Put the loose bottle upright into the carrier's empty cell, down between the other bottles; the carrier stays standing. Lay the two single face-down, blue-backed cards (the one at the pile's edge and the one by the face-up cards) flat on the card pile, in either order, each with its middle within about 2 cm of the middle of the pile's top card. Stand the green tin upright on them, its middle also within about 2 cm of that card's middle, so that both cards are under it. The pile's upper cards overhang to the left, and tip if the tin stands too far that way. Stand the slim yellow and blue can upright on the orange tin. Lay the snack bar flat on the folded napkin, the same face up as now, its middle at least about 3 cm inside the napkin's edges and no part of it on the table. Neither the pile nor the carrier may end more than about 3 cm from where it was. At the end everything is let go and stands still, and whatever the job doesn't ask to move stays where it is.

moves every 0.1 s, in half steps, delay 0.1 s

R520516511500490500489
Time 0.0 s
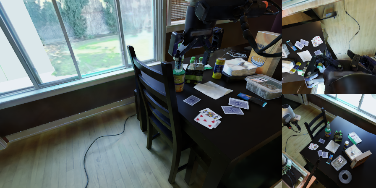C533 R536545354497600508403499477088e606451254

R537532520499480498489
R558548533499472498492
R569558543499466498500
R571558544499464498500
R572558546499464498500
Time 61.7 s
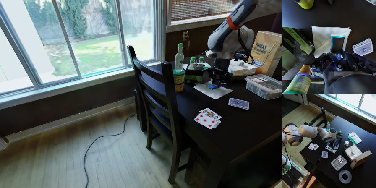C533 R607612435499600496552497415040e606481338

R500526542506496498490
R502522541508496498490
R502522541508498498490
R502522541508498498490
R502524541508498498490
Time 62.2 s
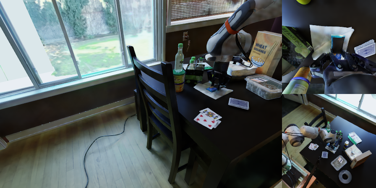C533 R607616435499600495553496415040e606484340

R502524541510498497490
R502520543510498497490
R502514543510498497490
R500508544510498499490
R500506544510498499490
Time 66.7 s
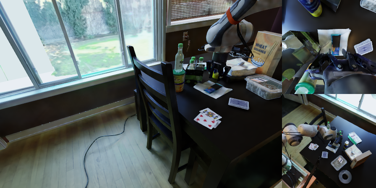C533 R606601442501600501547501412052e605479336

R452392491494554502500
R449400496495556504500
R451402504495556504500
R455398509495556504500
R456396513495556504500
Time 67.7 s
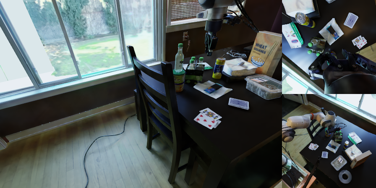C533 R588563444501600501480502402052e597468326

R386406531495544504500
R382430532495530504500
R391458534495518504500
R408482535494510502500
R426494532494506502500
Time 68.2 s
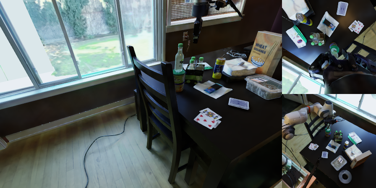C533 R569547447501600502460502409052e591470327

R452500528494504502500
R461498524
R464496521
R463492517
R463494515
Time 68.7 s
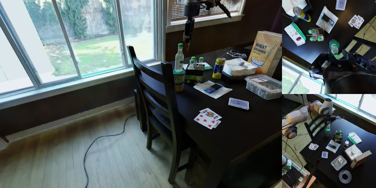C533 R561546450501600501458501409052e588474332

R464494512
R466496512
R470496511
R470498511
R473498508
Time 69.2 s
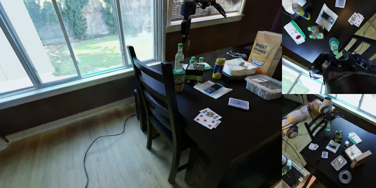C533 R557545451500600501457501410052e586477334

R477500507
R483500505
R487500504
R488500503
R488500503
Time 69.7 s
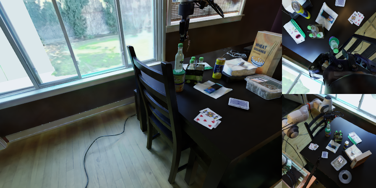C533 R555545451500600501457501410052e585478335

R487498506
R488492510
R493486510
R498484507
R501488504
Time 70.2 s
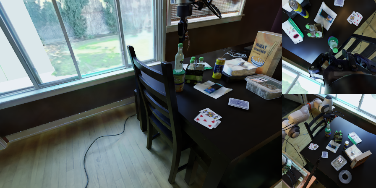C533 R553546452500600499458499409052e584481337

R502494501
hold
R501502498
R501502498
R501502498
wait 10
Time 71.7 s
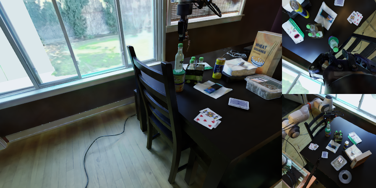C533 R553545452500600499457499410052e584481337

hold
R499514498
R498528499
R496530499
R495530504
R493528506504498501500
R493524506
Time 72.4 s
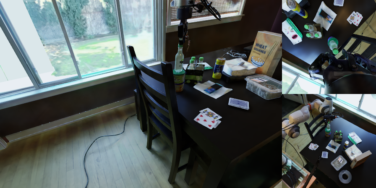C533 R554550451501600497458498409052e584481337

R495520506
R495518506
R495516506
R495516506
R495516506
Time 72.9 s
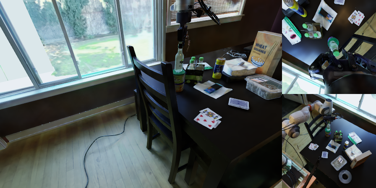C533 R553554451500600497458498409052e584481337

R495510506
R495504506
R495500506504498501460
R496498507504498501460
R497498505504500501460
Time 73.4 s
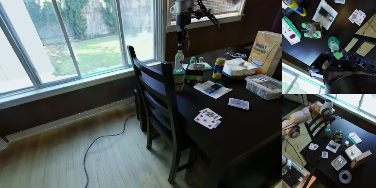C533 R553556452500600498458498409044e584481337

R498498501502500501461
R499498498502500499470
R499498498500500500474
R499498498500500500474
R499498498500500500474
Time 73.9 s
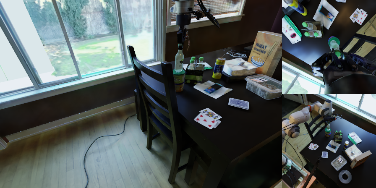C533 R553556452500600500458500409026e584481336

hold
hold
hold
hold
hold
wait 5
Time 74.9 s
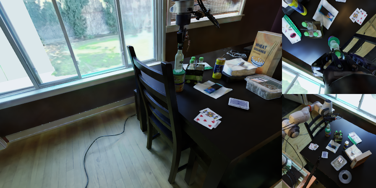C533 R553556452500600500459500409026e584480336

R502498501
R502498501
R502498501
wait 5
R502476499
R504454499
R534452496
R564458492
R568474491
R581492485
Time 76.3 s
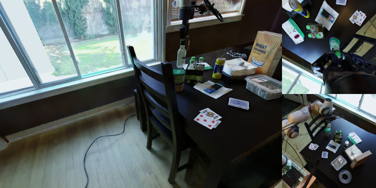C533 R557550452500600501458501409026e586478335

R585502477
R585506476
R588506479
R591504482
R587504485
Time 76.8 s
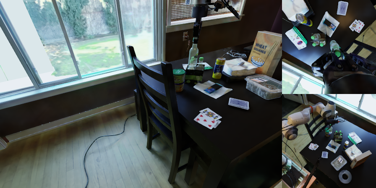C533 R574549450500600499457499410026e592474332

R586508502
R585512519
R563512523
R544520545
R524526562
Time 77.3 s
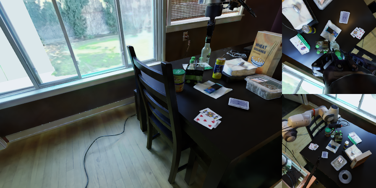C533 R590549450501600498457499410026e597473332

R513528573
R505530576
R501530568
R498526559
R496520545
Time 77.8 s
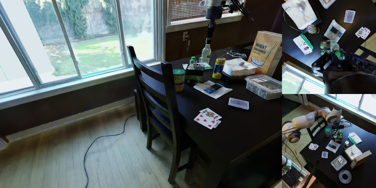C533 R593553458501600500457501410026e598480337

R495516539
R493514533
R492514531
R492516531
R490518532
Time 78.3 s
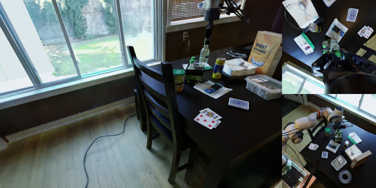C533 R593555463501600500457501410026e598486342

R492520529
R490516524
R490514517
R491510513
R491508511
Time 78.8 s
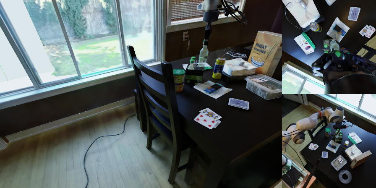C533 R593556465501600500457501410026e598491345

R492508509
R491506511
R493498512
R495490512
R496486507
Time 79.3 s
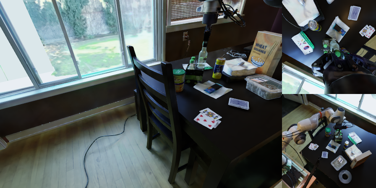C533 R593559466500600499458499409026e598494347

R497488503
R500494500
hold
R503502497
R503504497
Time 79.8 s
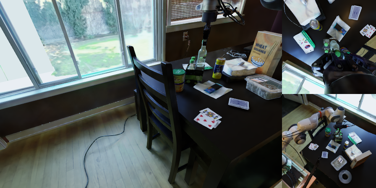C533 R592557467500600500459500409026e597495347

R501502496
R501502496
hold
hold
hold
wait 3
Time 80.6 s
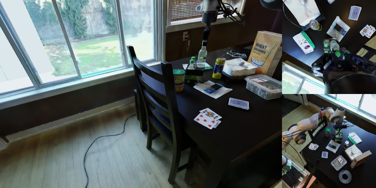C533 R592558467500600499459499409026e597495347

R500496500
R500496500
R500502500
R498508501
R498512501
R497516503
R495518506
R495518506
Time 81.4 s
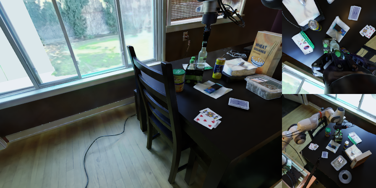C533 R592559466500600499459499409026e597495347

R493518506
R493518506
R493516506
R493518506
R493522504
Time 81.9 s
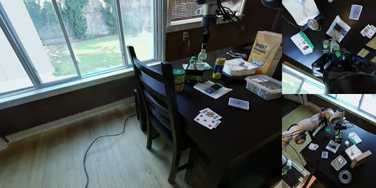C533 R592562466500600499459499409026e597494347

R493520504
R495520504
R495520504
R495518504
R493518504
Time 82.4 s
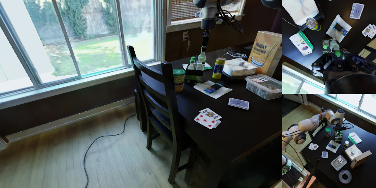C533 R592566466500600499459499409026e597494347

R493520504
R495518504
R495520504
R495520504
R493520504
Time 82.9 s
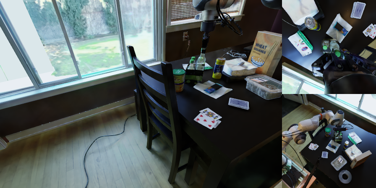C533 R592569466500600499458499409026e597494347

R493520504
R493522504
R495520504
R495522506
R493522506
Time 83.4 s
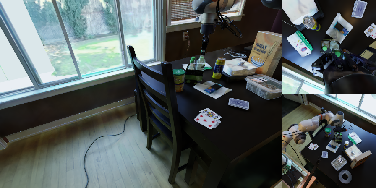C533 R592572466500600499458499409026e597494347

R493522506
R493524506
R495526506
R496526507
R496526507
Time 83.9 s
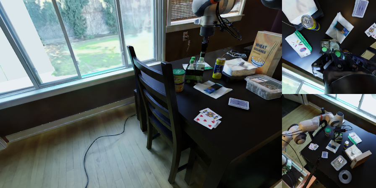C533 R592574466500600499458499409026e597494347

R494526508
R494526508
R496528507
R496530509
R496530509
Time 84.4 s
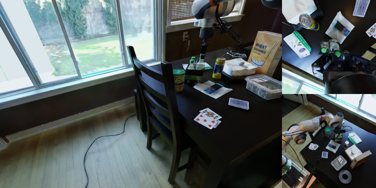C533 R592577465499600499458499409026e597494347

R496530509
R496532509
R496532509
R495534510
R495536510
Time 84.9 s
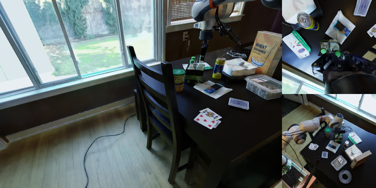C533 R592580465499600499458499409026e597495347

R495536510
R495536510
R496536509
R497536511
R497536511
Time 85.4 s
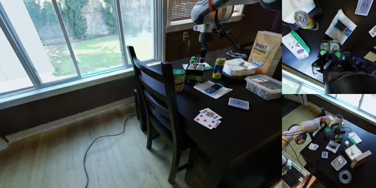C533 R592583465499600499458499409026e597496347

R497538511
R497538511
R497538511
R497536511
R497536511
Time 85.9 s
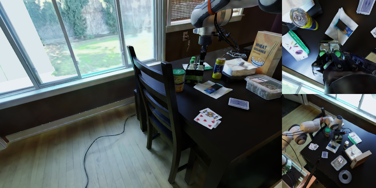C533 R592587465499600499458499409026e597497348

R497536511
R500500500
hold
hold
hold
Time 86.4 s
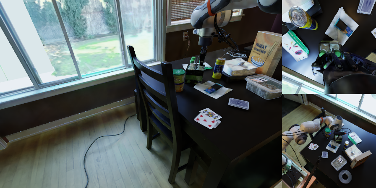C533 R592588465499600499458499409026e597497348

hold
hold
hold
hold
hold
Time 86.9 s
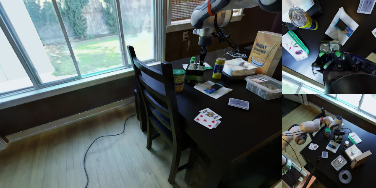C533 R592588465499600499458499409026e597496348

hold
R500500500498500501518
R500500500498500501518
R500500500498502501518
R500502500498500501512
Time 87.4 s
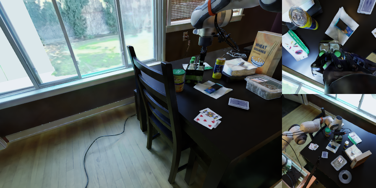C533 R592587465499600500459499409037e597496348

hold
R500504500
R502504499
R502504499
R501504502
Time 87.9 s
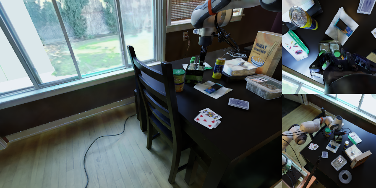C533 R592587465499600499459499409044e597496348

R499502504
R499502504
R500504506
R500476506
R499446504
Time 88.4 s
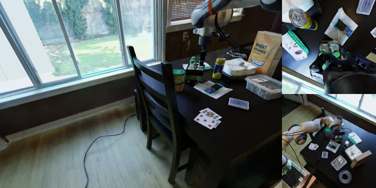C533 R592587465499600499459498409044e597496348

R476426490
R455418474
R432436453499502498540
R420458438499504498540
R414478425499506496540
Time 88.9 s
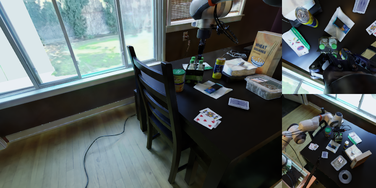C533 R586576465498600499459499409051e596493346

R437492433499506496532
R442500436501518496524
R444504437503530497515
R452506443503532497506
R452508443505538496500
